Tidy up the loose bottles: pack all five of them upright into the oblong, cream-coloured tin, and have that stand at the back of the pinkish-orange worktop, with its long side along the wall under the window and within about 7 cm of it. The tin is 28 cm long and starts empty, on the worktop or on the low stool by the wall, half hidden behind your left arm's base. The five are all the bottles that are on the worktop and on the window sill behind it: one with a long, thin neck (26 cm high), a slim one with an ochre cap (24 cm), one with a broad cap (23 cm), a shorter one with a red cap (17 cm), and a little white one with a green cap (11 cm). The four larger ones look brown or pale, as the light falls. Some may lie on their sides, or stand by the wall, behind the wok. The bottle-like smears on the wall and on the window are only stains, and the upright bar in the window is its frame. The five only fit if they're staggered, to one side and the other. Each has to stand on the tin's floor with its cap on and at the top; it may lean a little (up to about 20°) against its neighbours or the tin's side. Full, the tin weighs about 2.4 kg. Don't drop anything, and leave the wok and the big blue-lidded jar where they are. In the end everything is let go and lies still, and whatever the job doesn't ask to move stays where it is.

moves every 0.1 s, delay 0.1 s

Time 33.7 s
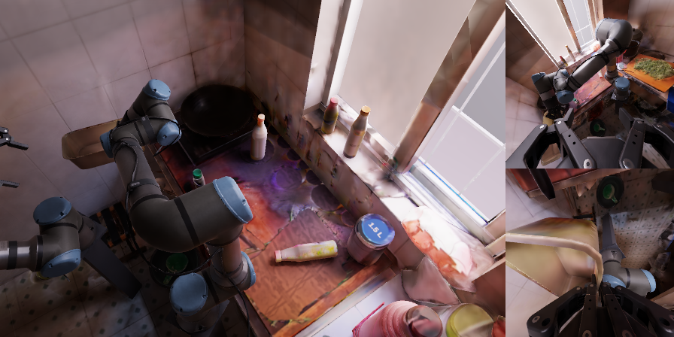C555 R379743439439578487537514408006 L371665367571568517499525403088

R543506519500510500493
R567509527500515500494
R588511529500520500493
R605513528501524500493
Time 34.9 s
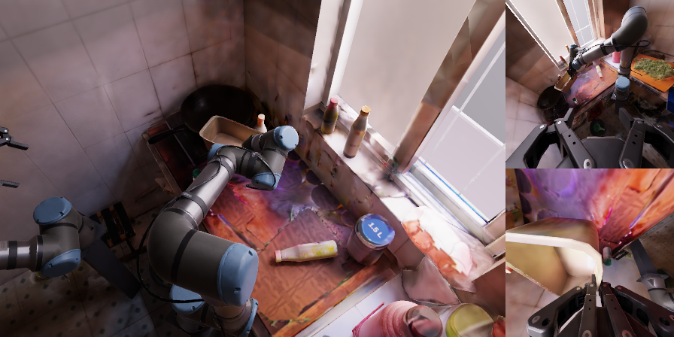C555 R495758439453578541448514416006 L371665367571568517499525403088

R580512449500523500493
R563510453500519500493
R546507462500514499493
R527505476500509499493
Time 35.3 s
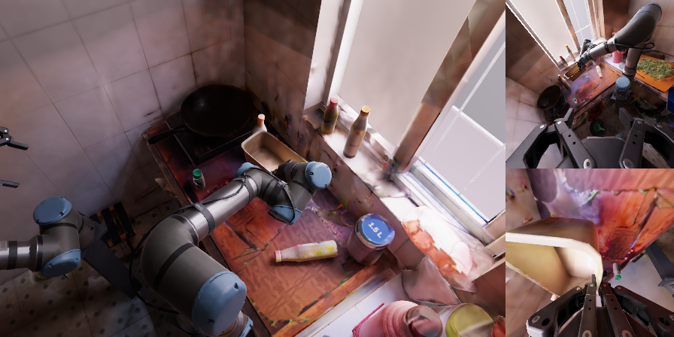C555 R520762421465578552428513432006 L371665367571568517499525403088

R511502490500504500493
R502501497
hold
hold
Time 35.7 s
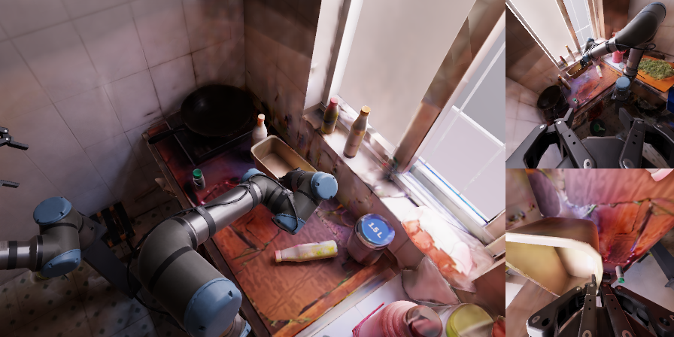C555 R523763419467578553426513434006 L371665367571568517499525403088

hold
R504504502
R509507505500501500493
R512509507
R512508507500502499493
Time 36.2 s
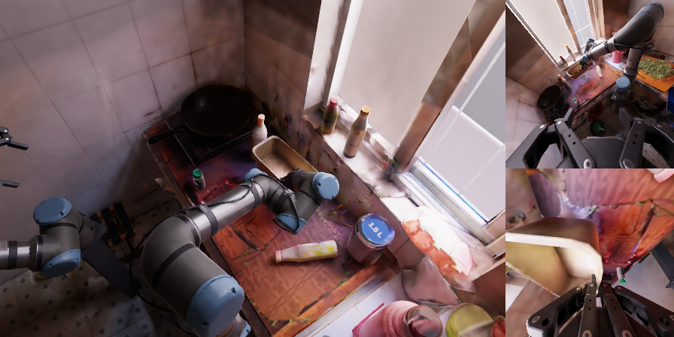C555 R525765420467578553425513435006 L371665367571568517499525403088

R512509506500502499493
R510507505
R510508505500502500493
R511508506
